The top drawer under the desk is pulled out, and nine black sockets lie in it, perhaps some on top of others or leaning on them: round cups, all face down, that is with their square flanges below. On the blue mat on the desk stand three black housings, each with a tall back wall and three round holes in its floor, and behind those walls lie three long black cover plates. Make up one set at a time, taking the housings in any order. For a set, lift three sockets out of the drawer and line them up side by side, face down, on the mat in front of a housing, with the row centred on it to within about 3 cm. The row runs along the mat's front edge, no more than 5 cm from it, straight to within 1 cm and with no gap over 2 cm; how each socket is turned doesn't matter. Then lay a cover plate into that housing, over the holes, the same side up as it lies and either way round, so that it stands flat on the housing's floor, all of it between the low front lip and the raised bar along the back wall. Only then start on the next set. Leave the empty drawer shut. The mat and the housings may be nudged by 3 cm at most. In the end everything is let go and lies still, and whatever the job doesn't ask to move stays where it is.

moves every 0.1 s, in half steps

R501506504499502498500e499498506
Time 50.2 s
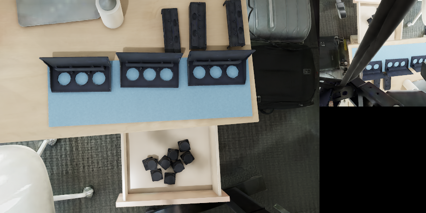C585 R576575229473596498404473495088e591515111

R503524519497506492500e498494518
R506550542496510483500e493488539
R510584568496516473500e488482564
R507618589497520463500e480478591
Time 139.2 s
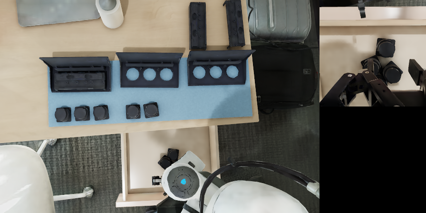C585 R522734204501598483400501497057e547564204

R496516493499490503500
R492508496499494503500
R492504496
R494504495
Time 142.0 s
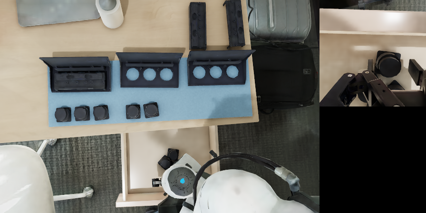C585 R522750199499598480400498494057e544581207

R503536508506500498500
R502522511506498498500
R503512512505498497500
R505506511505498497500
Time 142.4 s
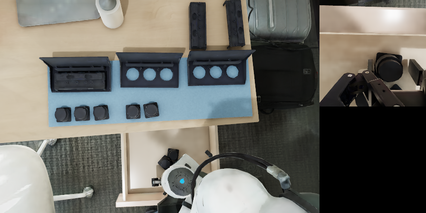C585 R521753199499598481400497495057e543584207

R507504510
R507504507
R504504507
R502502503
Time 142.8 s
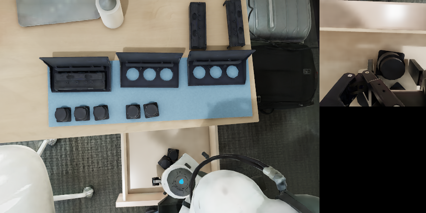C585 R522754200500599483400499494057e541584206

hold
hold
hold
hold
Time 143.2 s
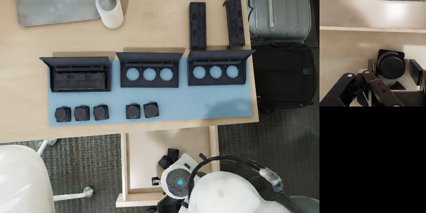C585 R522754201501599483400500494057e540585205

hold
hold
hold
R499500498498500501460
R499500498498500501460
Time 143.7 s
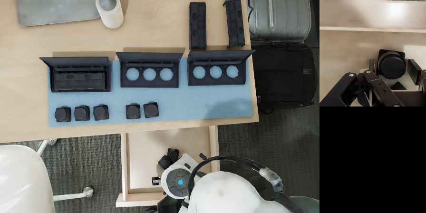C585 R522754201501599483400500494049e540585205

R499500498498500501460
R500500500498500501460
R500500500498500501460
R499500498498500501460
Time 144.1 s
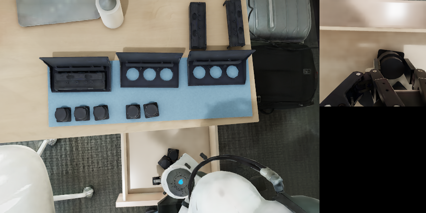C585 R522754201500599483400499494040e541585206

R499500498500500500460
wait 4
R497500492
R495498489
R495496486
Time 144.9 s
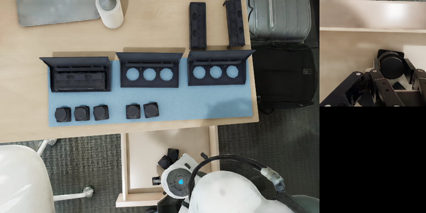C585 R522754200500599483400499494040e541585206

R495494486
R498474489
R500454493
R503416501
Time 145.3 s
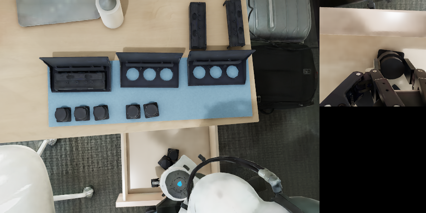C585 R521753199500599483400499493040e540583205

R504382507
R503368512
R509368513
R514380517497510495490
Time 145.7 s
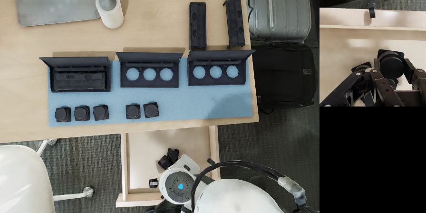C585 R519739202499599484400498494040e543571204

R517392522498520494490
R516382545497540492490
R515368565498556489490
R510348585498570487490
